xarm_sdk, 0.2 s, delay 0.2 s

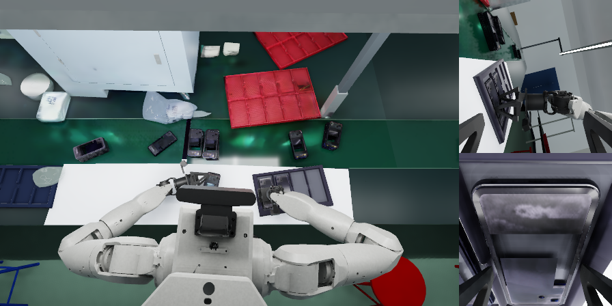R 346 -230 26, 24 5 -97, -21 98 0, 78. L 386 89 145, 34 -93 13, -25 4 97, 89. Camera 21 -26 1413, 36 1 -93, 6 -100 2
right.set_servo_cartesian([345.9, -230.3, 26.1, -179.8, 14.4, -167.7])
right.set_gripper_position(740)
left.set_servo_cartesian([385.7, 88.8, 144.9, 82.4, -12.7, 21.8])
left.set_gripper_position(841)

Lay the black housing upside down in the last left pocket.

right.set_servo_cartesian([349.4, -238.0, 71.1, -179.8, 13.5, -167.8])
right.set_gripper_position(735)
left.set_servo_cartesian([385.9, 88.8, 145.0, 82.4, -12.7, 21.8])
left.set_gripper_position(847)
